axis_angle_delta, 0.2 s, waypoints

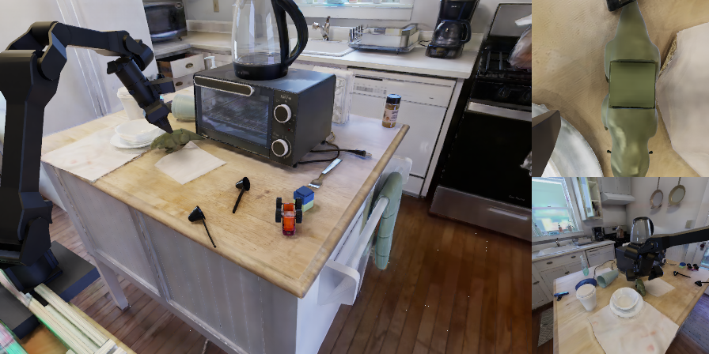R 459 130 82, 32 -19 -93, -52 -85 0, 86. Camera -83 -542 419, 71 44 -55, 51 -86 -2

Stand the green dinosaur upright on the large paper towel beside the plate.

position: 0.1 0.0 -0.1; rotation: -0.51 -0.48 -0.71 0.3
